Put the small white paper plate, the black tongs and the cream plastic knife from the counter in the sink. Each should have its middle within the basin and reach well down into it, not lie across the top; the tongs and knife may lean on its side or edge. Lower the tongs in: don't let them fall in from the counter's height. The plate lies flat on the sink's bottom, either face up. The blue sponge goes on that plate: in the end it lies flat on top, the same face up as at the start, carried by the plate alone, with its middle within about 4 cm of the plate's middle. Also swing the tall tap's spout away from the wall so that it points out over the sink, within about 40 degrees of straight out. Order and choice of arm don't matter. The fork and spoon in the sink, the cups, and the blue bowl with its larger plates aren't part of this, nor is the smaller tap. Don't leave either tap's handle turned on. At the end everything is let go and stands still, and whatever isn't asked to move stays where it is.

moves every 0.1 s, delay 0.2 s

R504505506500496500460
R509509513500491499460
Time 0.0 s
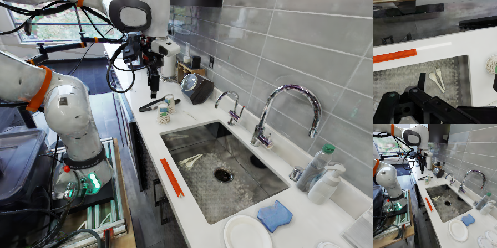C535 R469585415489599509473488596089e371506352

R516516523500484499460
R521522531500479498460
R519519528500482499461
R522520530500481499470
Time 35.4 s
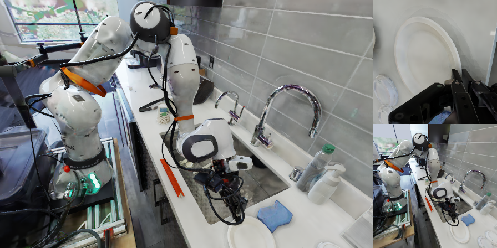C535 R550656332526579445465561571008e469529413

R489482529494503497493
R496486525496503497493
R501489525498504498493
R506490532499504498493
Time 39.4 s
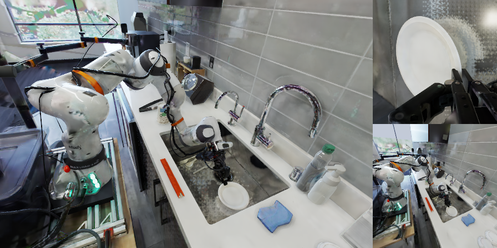C535 R559699398527574438466568565008e456571442

R505504504501502497493
R506501503501502497493
R506498503501501497493
R505495503501501497493
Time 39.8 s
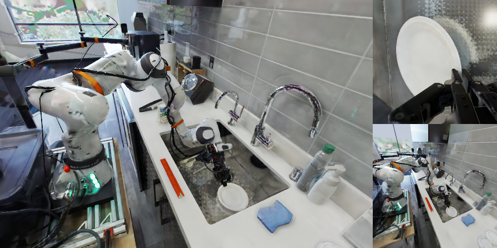C535 R558702398527574438466568566008e457573441

R505494504501501497493
R505493504501502497493
R505493504501502497493
R504494503
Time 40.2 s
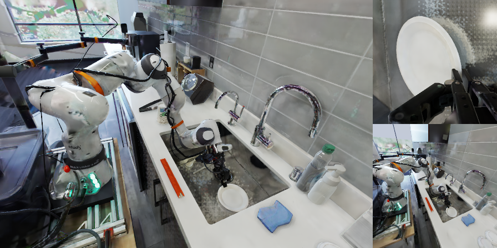C535 R559703398527574438466568565008e457574441

R503494501
R502494500
R500495499
R499497500
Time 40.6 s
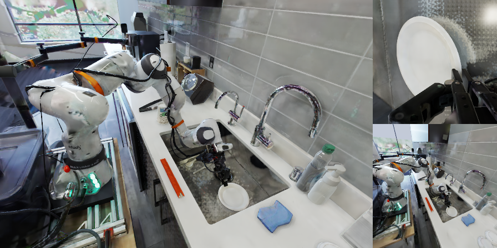C535 R560702399528574438469568567008e457574441

R498498500
R497498501
R497498501
R497498500
R497498499
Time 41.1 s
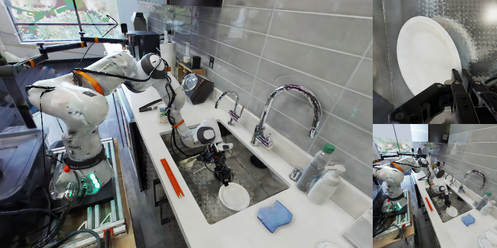C535 R560701399528573438469568567008e457574441

R497499498
R497499498
R498499498
R498499499
